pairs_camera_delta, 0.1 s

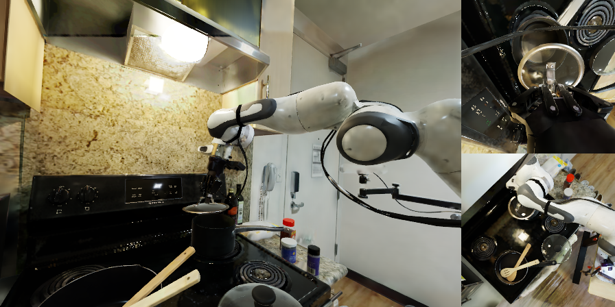R -95 178 708, -27 95 -15, 49 0 -87, 18. Camera 373, 5 -100 1

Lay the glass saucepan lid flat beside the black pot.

position x=-39 y=+1 z=-26 rotation rx=+0.8 ry=+5.6 rz=-0.1 grip=-18
